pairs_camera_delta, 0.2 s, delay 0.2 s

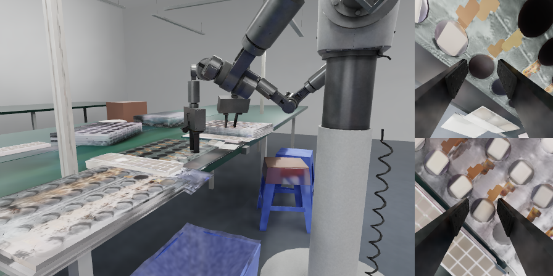R 128 -71 1487, -9 84 54, 97 -5 23, 44. L -53 48 1098, 0 98 18, -33 -17 93, 45. Camera 266, -1 -98 -18

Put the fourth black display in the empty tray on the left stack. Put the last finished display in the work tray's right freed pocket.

R: position x=+0 y=+0 z=+0 rotation rx=-0.1 ry=-0.1 rz=+0.0 grip=-13 | L: rotation rx=+0.0 ry=+0.1 rz=-0.1 grip=-13
